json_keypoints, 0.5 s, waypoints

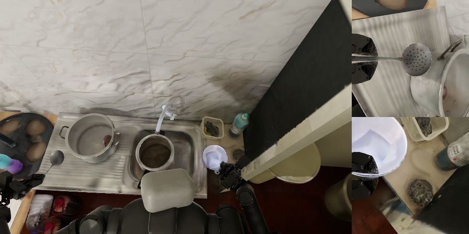R 339 -321 67, 49 -12 -86, -58 -78 -23, 5. L 206 691 101, 63 -33 -70, -41 -91 6, 8. Camera 10 -23 1280, 46 1 -89, 5 -100 2
{"right": {"points": [280.1, -306.1, 170.0, 346.9, -310.7, 69.5, 332.1, -330.5, 63.8]}, "left": {"points": [130.3, 730.5, 185.4, 200.2, 677.9, 101.9, 212.0, 703.8, 100.3]}}

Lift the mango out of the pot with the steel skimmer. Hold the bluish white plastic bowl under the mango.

{"right": {"points": [225.1, -267.8, 173.5, 287.1, -258.0, 70.8, 280.7, -276.5, 67.1]}, "left": {"points": [197.0, 719.2, 290.6, 247.5, 670.0, 193.0, 259.6, 685.9, 193.3]}}
